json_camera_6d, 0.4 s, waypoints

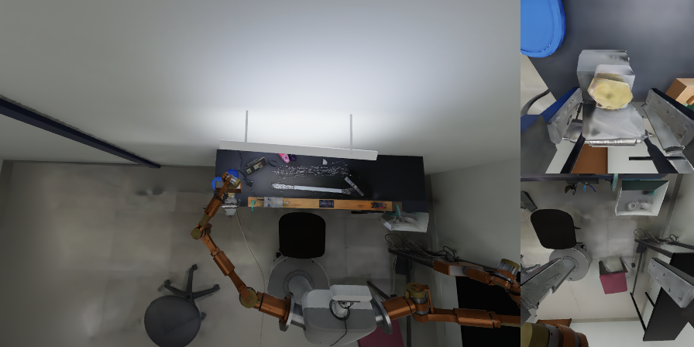R 893 446 1076, -1 14 99, 100 6 0, 84. L -196 129 1427, -2 40 91, 100 4 0, 62. Camera 1507, 2 -15 -99
{"right": {"position": [0.893, 0.446, 1.076], "rotation": [0.057, -0.988, 0.143, 0.998, 0.058, -0.002], "gripper": 0.084}, "left": {"position": [-0.196, 0.129, 1.427], "rotation": [0.038, -0.914, 0.404, 0.999, 0.042, 0.002], "gripper": 0.062}}

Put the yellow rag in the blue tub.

{"right": {"position": [0.893, 0.446, 1.076], "rotation": [0.057, -0.988, 0.143, 0.998, 0.058, -0.002], "gripper": 0.083}, "left": {"position": [-0.197, 0.133, 1.434], "rotation": [0.034, -0.914, 0.404, 0.999, 0.041, 0.008], "gripper": 0.035}}
